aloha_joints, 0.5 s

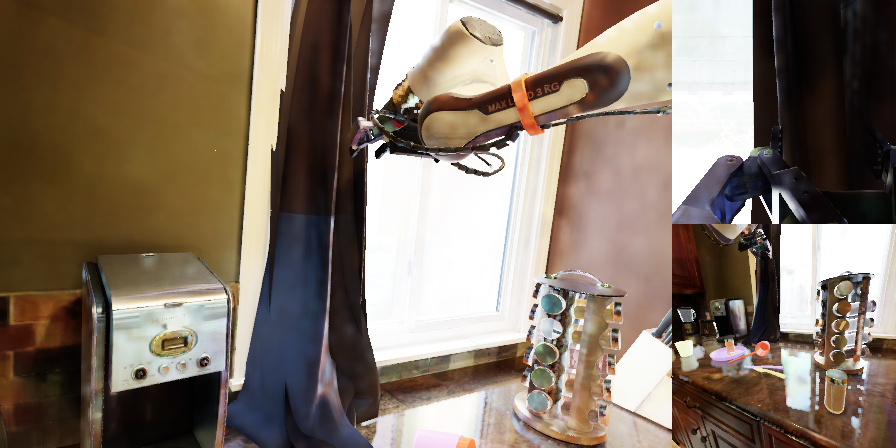R joints 41 4 -36 -97 -25 160 29, 767 76 590, 87 -8 -48, 9 100 -1, 59. Camera 55 584 517, 84 -53 -10, -52 -85 9
[0.717, 0.068, -0.623, -1.695, -0.438, 2.786, 0.510, 0.67]

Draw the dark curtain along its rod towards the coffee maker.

[0.748, -0.162, -0.560, -1.792, -0.607, 2.646, 0.589, 1.00]
